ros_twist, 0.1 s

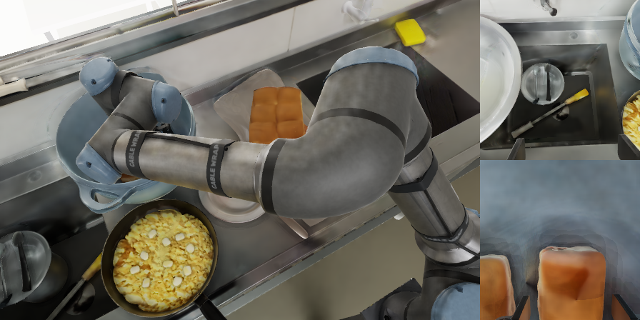R 669 -9 69, -3 -14 -99, -15 -98 14, 78. L 379 407 432, 47 -1 -88, -1 -100 1, 88. Camera 152 5 798, 46 -24 -86, -47 -88 0

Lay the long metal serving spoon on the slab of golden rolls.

right_twist: {linear: {x: -0.002, y: -0.002, z: 0.046}, angular: {x: 0.00, y: 0.00, z: 0.00}}
right_gripper: {position: 0.077}
left_twist: {linear: {x: 0.000, y: 0.000, z: 0.000}, angular: {x: 0.00, y: 0.00, z: 0.00}}
left_gripper: {position: 0.088}
